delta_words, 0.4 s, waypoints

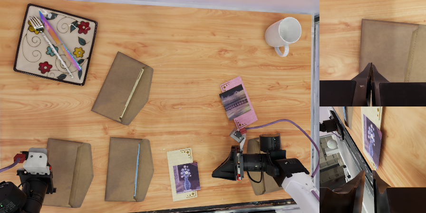R 341 797 -242, -87 48 -6, 47 87 10, 14. L -190 791 -195, 7 82 57, 100 -2 -8, 0. Camera 857, 18 98 -3, 98 -18 0

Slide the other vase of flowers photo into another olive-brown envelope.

R left 23 down 38 near 19 tipnear 3 ccw 1 tipright 2 open 1 L up 4 away 5 tipaway 2 cw 1
